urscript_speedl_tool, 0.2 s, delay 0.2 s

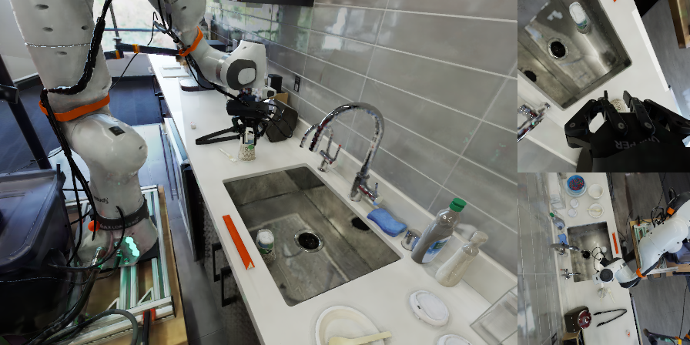R -7 458 865, 2 100 3, -98 1 22, 41. Camera 803, 3 57 82, 100 -6 0

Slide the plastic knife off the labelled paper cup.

speedl(in_tool([-0.079, 0.031, -0.006, -0.02, 0.04, -0.22]), a=5)
rq_move(138)
